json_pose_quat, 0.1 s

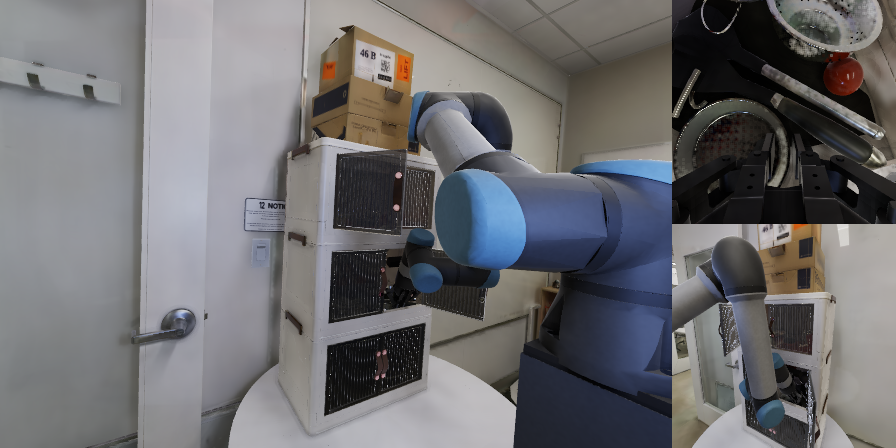R 591 -204 311, 45 -17 -88, -23 -97 7, 16. Camera -107 452 626, 87 -49 -4, -49 -87 5
{"arm": {"position": [0.591, -0.204, 0.311], "rotation": [0.061, 0.963, -0.106, 0.241], "gripper": 0.016}}

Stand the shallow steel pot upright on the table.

{"arm": {"rotation": [0.060, 0.963, -0.106, 0.241], "gripper": 0.000}}
